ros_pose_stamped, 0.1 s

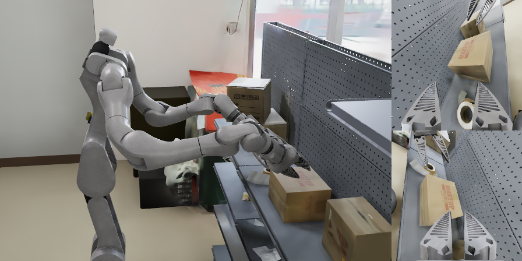R 518 -381 206, 70 40 -60, 71 -23 67, 39. L 526 -99 138, 63 -54 -56, -78 -36 -52, 118. Base. Camera -42 -1731 875, 13 93 -34, 99 -13 0
right_pose: {position: {x: 0.5179, y: -0.3805, z: 0.2064}, orientation: {x: 0.651, y: 0.612, z: 0.438, w: 0.103}}
right_gripper: {position: 0.0387}
left_pose: {position: {x: 0.5263, y: -0.0995, z: 0.1382}, orientation: {x: 0.679, y: -0.564, z: 0.470, w: 0.010}}
left_gripper: {position: 0.1183}
base: {forward: 0.0000, left: 0.0000, turn_left: 0.000}

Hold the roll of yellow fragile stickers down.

right_pose: {position: {x: 0.5084, y: -0.3485, z: 0.2062}, orientation: {x: 0.683, y: 0.556, z: 0.472, w: 0.031}}
right_gripper: {position: 0.0400}
left_pose: {position: {x: 0.5176, y: -0.0829, z: 0.1280}, orientation: {x: 0.728, y: -0.495, z: 0.473, w: 0.028}}
left_gripper: {position: 0.1200}
base: {forward: -0.0001, left: 0.0000, turn_left: 0.000}
